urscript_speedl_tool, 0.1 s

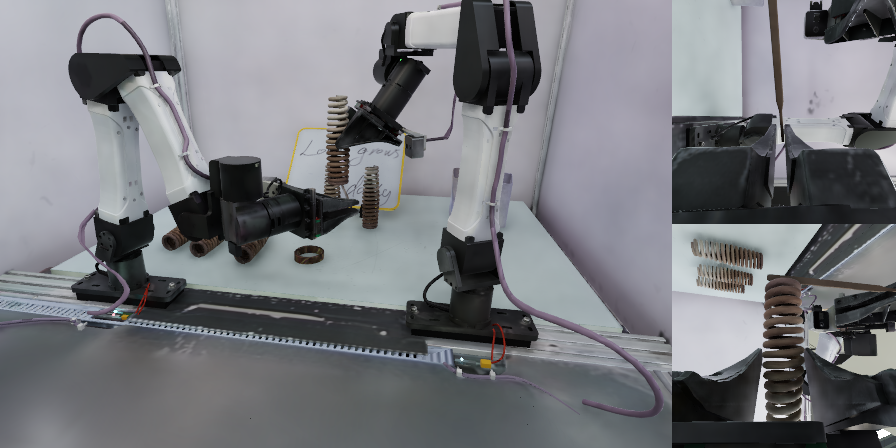R 9 135 790, -56 82 -11, 19 0 -98, 48. L 21 212 640, 76 0 66, 0 -100 -1, 4. Camera 403, 0 36 93, 100 0 0

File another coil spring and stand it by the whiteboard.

speedl(in_tool([0.000, 0.000, 0.000, 0.00, 0.00, 0.00]), a=5) # right
rq_move(245) # right
speedl(in_tool([0.000, 0.000, 0.000, 0.00, 0.00, 0.00]), a=5) # left
rq_move(255) # left
